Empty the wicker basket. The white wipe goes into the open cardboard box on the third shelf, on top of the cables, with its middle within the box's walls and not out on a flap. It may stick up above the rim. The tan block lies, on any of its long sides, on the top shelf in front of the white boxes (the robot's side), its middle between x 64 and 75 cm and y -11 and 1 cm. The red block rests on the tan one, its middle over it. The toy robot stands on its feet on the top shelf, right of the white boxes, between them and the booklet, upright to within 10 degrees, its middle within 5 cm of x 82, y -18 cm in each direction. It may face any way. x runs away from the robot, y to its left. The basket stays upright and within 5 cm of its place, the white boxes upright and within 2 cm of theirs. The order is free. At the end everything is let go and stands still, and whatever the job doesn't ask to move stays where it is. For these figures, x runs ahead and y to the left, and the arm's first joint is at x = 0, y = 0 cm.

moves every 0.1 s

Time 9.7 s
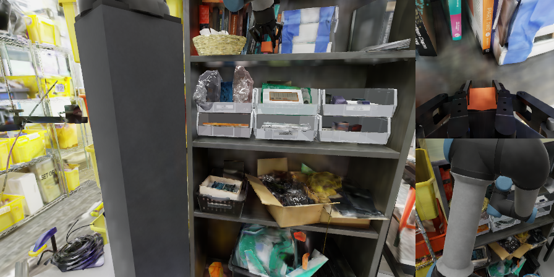C516 R564466482535577553584500445030

R500505501
R499503501
R499502501
R499502501
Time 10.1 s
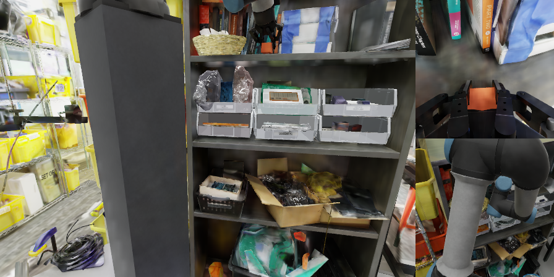C516 R564467482535577553584500445030

hold
hold
hold
hold
hold
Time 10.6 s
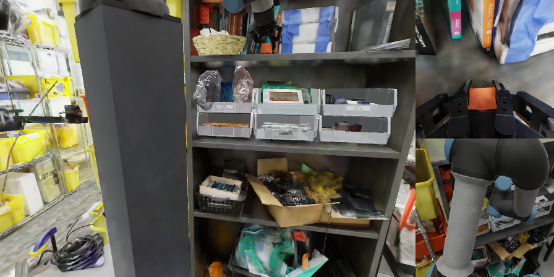C516 R564467482535577553584500445030

R500499500500500500538
R500499500500500500538
R500499500500500500538
R500499500500500500538
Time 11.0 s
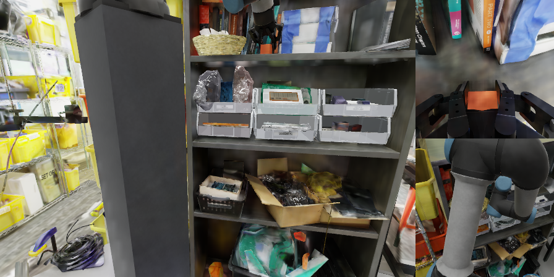C516 R564467482535577553584500445047

R495489490500500499529
R490479480500500499514
R478466471502489499500
R467457464503477499500
